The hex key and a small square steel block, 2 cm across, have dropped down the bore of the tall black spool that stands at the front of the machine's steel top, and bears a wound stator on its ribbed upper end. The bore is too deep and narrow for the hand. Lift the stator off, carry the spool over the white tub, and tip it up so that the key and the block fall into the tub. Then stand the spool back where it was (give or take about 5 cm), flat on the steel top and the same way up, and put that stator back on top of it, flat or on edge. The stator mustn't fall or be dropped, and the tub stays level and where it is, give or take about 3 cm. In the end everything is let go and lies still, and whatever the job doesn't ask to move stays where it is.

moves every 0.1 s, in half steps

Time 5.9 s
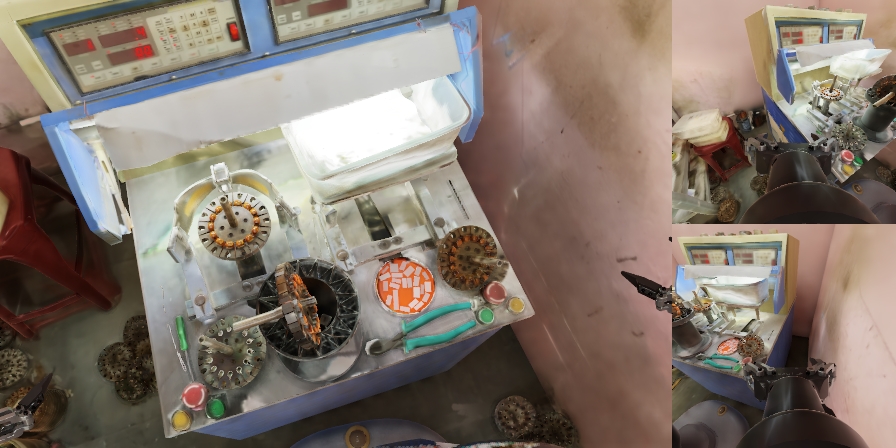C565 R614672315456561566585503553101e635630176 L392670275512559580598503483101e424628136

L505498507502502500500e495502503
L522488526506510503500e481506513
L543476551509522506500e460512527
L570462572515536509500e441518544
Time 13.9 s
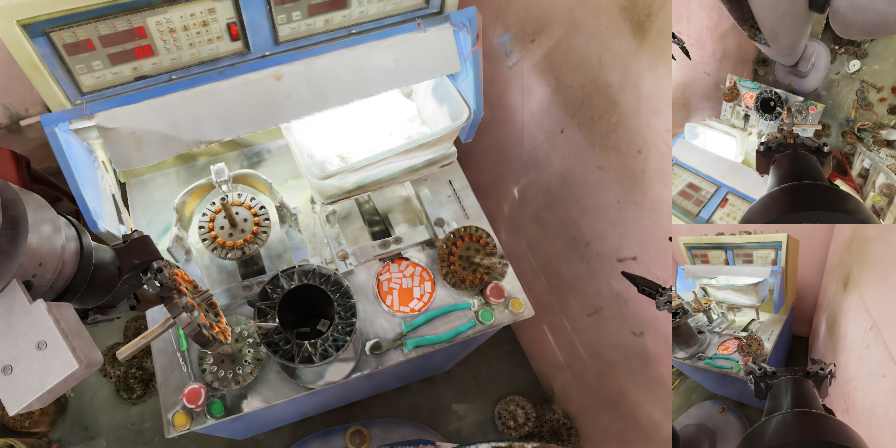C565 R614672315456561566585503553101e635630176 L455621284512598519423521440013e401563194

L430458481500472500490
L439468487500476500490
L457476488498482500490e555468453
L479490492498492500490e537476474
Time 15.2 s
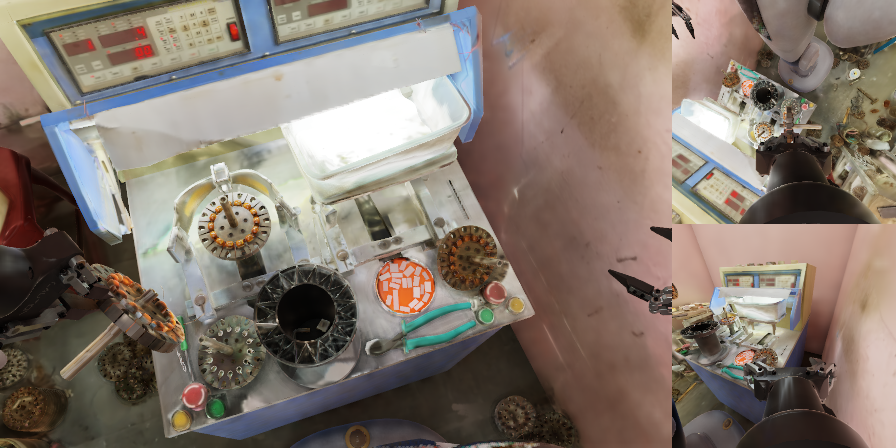C565 R600661314439546565575505566101e635630175 L444615281509598520432521429013e412556181

R423442490519474518500
R422440492521474518500
R423442490519474518500
R440456493514480515500
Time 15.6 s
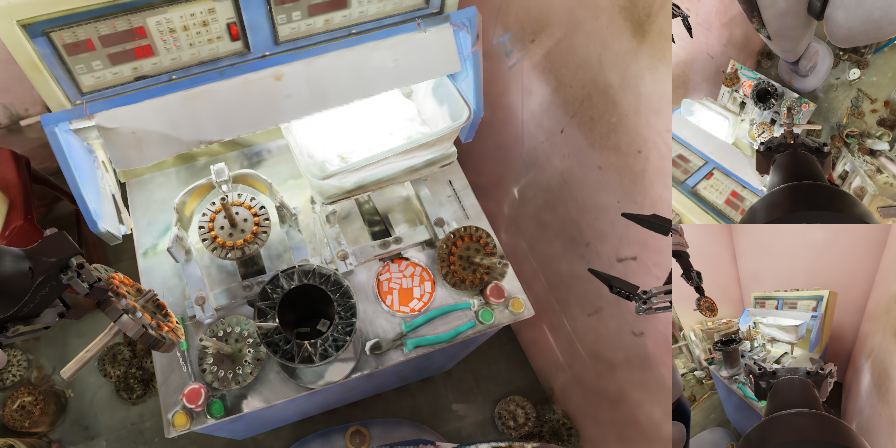C565 R586650312425531559562504578101e636634178 L444615281509598520432521429013e412556181

R456468494510484510500
R476484496507492505500
R492494501
hold
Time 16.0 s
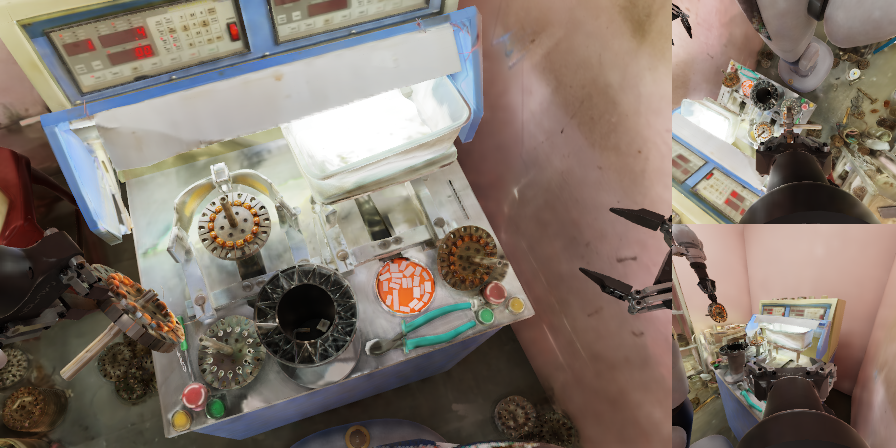C565 R581646312420524555557502582101e637636180 L444615281509598520432521429013e412556181

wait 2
R496502499e502502502
R489510502498498502500e501508506
R479522504497496504500e504518513
R468534506495496503500e503526517
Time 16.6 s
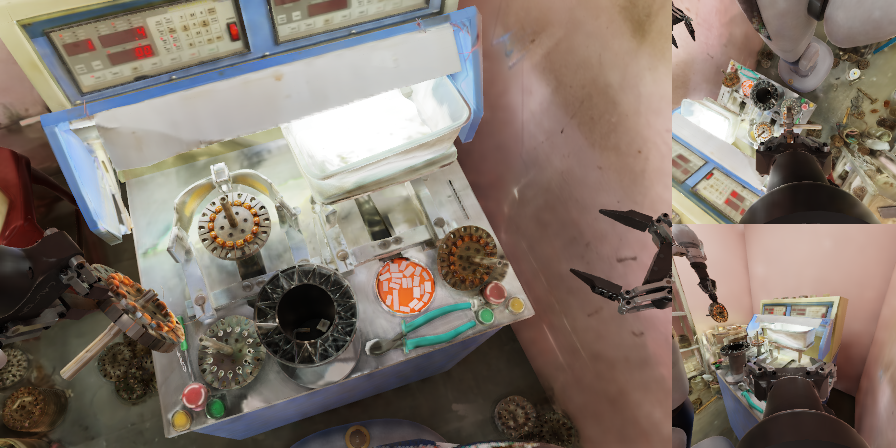C565 R578649312419524553556504583101e638639182 L444615281509598520432521429013e412556181

R456542506495494505500e502534521
R442546506495492505500e503540527
R430550505495490505500e504544533
R416550503495486505500e505548542
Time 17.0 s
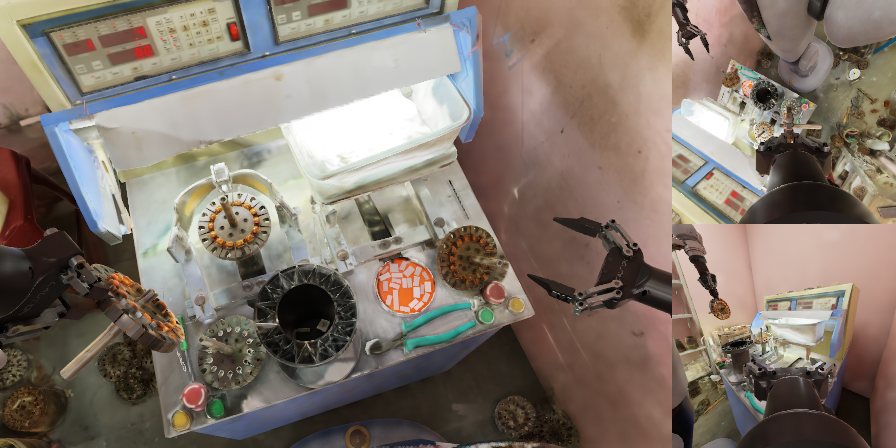C565 R568658314416523549552508585101e638646186 L444615281509598520432521429013e412556181

R407552499495484505500e504550545
R399550494495484503500e503548549
R392546488496482501500e502546553
R386542481498478500500e501546559
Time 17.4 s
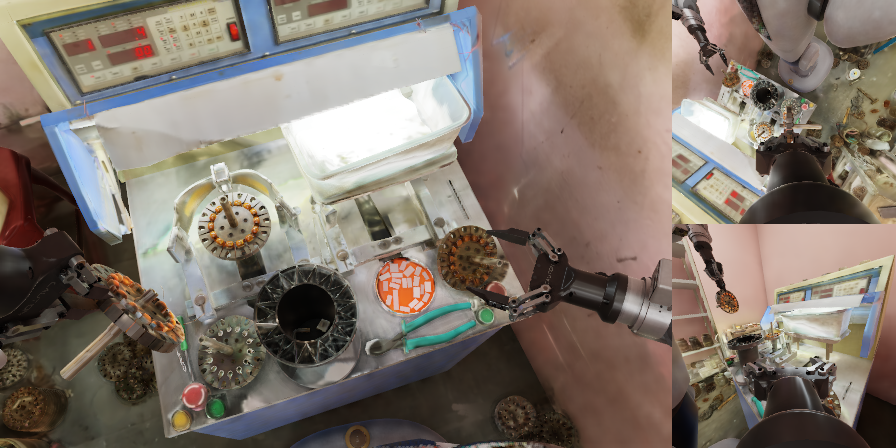C565 R545670312410524537540512591101e639656198 L444615281509598520432521429013e412556181

R385540475498478498500e501542561
R388536467501478496500e501536561
R393532462503478494500e501532561
R400530459503478494500e499528563
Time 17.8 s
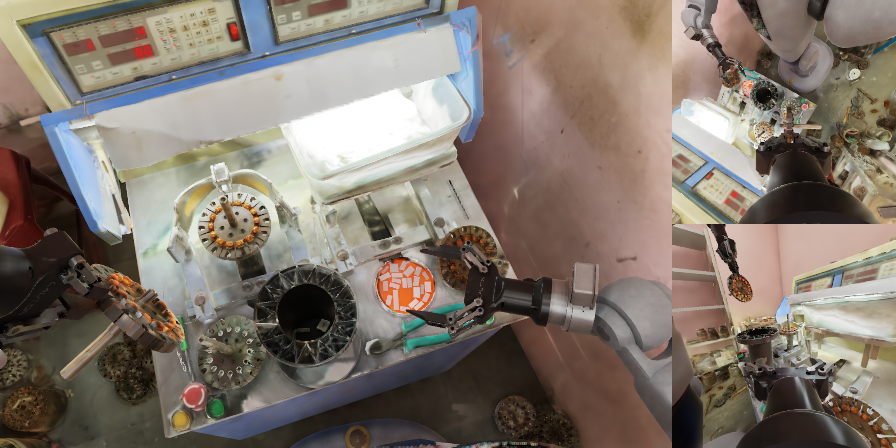C565 R523679306406527523527510596101e639664210 L444615281509598520432521429013e412556181

R409526455503478494500e499522561
R419524454505480493500e500516557
R431522457505480493500e500512553
R443520459505482493500e499510549
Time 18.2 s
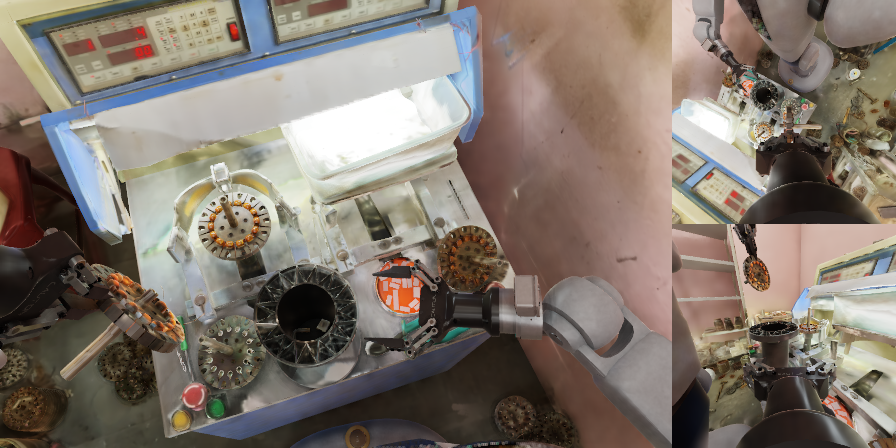C565 R508684298406531511514506599101e638667221 L444615281509598520432521429013e412556181

R454518465505486493500e499506538
R463514469505490495500e500504531
R476510477503492496500e500500522
R486506485503494496500e501500514
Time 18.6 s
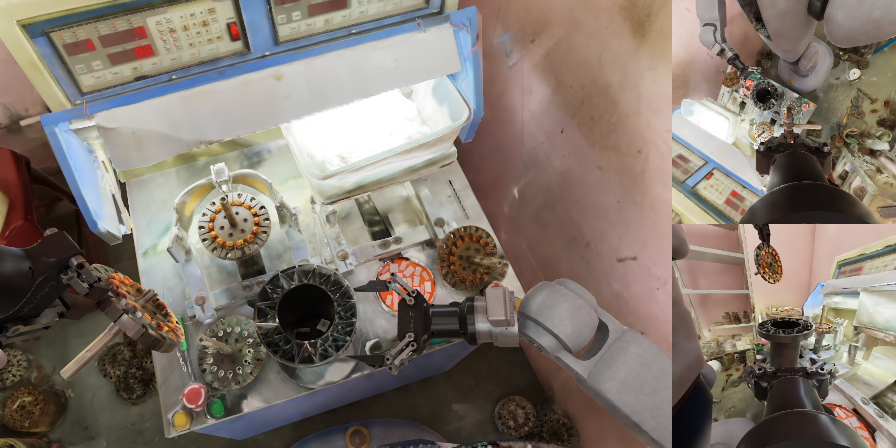C565 R501686292406534506507503600101e638668227 L444615281509598520432521429013e412556181

R495504495e501500506
hold
hold
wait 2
R474512499
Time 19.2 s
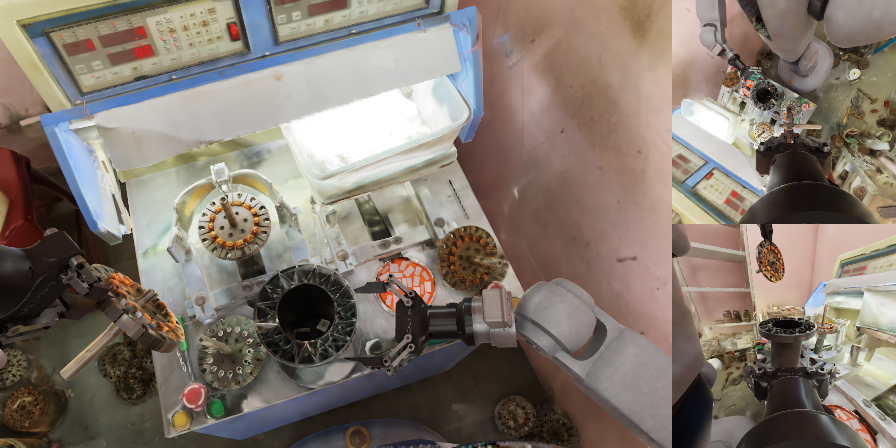C565 R500687292406535505506502600101e638669228 L444615281509598520432521429013e412556181

R453518499
R458512498
R467512502
R467514504
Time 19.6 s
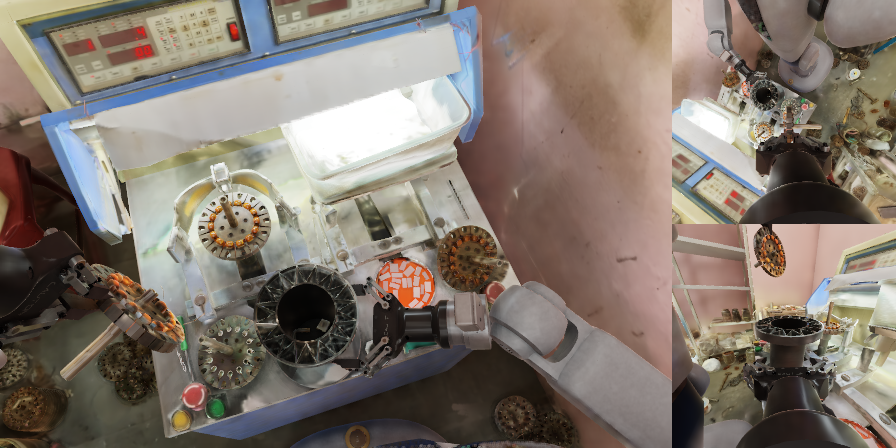C565 R492690292406535505506502600101e632675232 L444615281509598520432521429013e412556181

R469510502
R477508504e488510518
R481508503e495504517
R486508501
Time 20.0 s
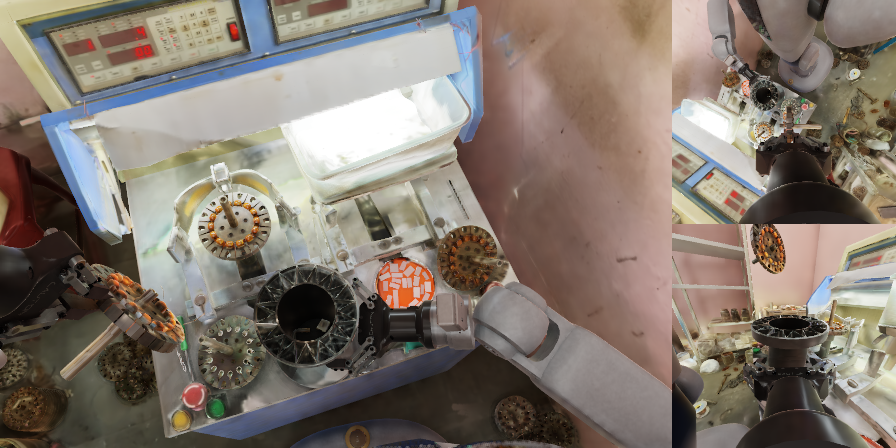C565 R487691292406535505506502600101e630678235 L444615281509598520432521429013e412556181

R487506502
R489506502
R491506502
R491506502
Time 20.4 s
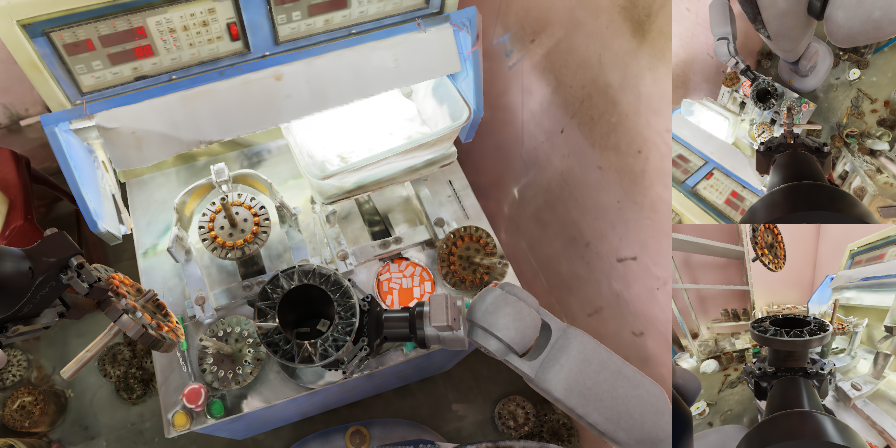C565 R485692292406535505506502600101e628679236 L444615281509598520432521429013e412556181

R489504504e499498514
R491504502e503494515
R498504500498500500460
R500502500498500502460
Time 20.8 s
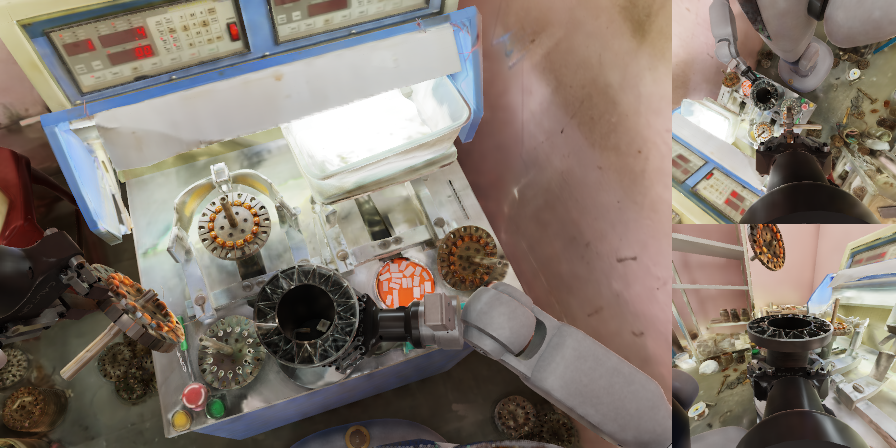C565 R484693292406534505506502600092e628679238 L444615281509598520432521429013e412556181

R502502502500500500460
R502502502500500500460
R502502500500500500460
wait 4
R502472500498500502490
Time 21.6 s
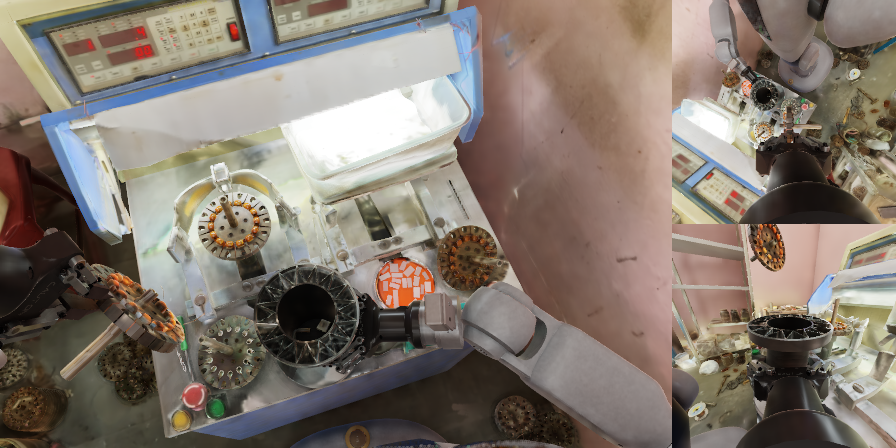C565 R484692292406534505506503600092e628679238 L444615281509598520432521429013e412556181

R502444500
R506404499496500509490
R509376498493500517490
R514372503490500519490e520476524
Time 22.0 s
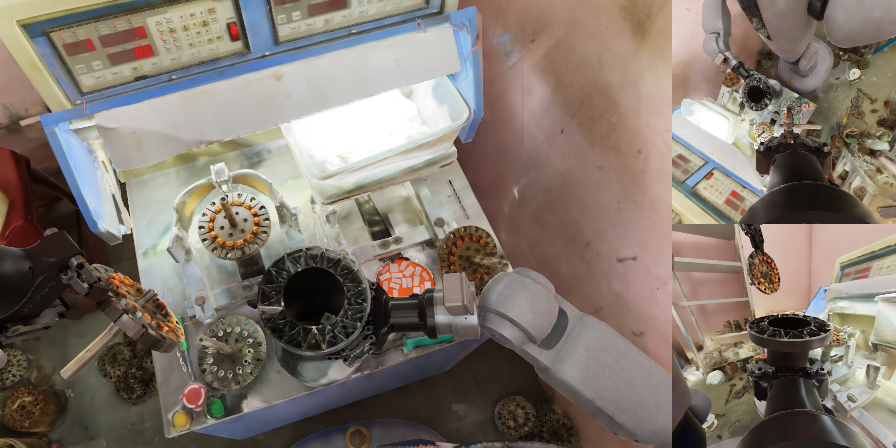C565 R486676292404529503506512599092e629678240 L444615281509598520432521429013e412556181

R513372505488500520490e522470533
R511380516488502518490
R506380521486504520490
R500378535484508521490e484506542
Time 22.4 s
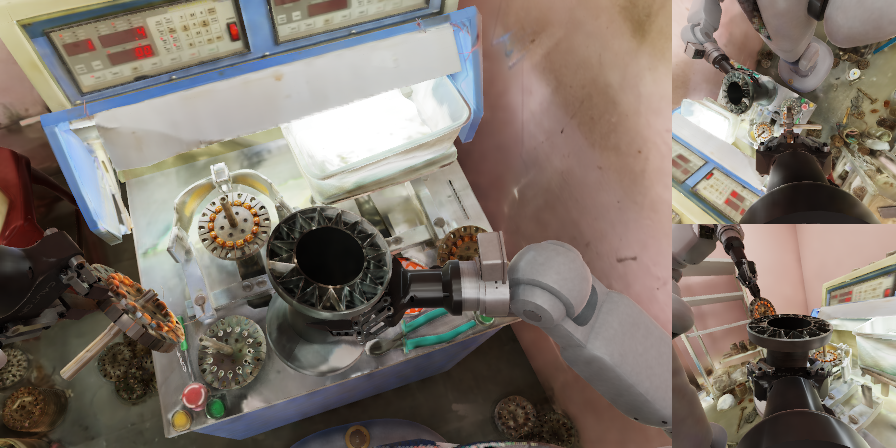C565 R488653296401516502507526596092e629677246 L444615281509598520432521429013e412556181

R495380540482508521490e492492555
R494388544482508519490
R493390548480510521490
R493390548480510521490e488482563
